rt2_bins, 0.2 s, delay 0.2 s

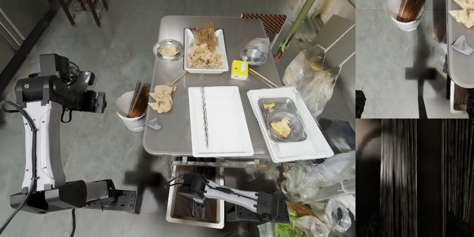R 136 -96 -436, 41 -4 -91, -5 -100 2, 61. L 272 355 317, 46 0 -89, -1 -100 0, 94. Camera -89 24 865, 51 4 -86, 7 -100 0

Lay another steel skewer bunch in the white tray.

0 128 129 128 128 128 128 255 128 128 128 128 128 128 0
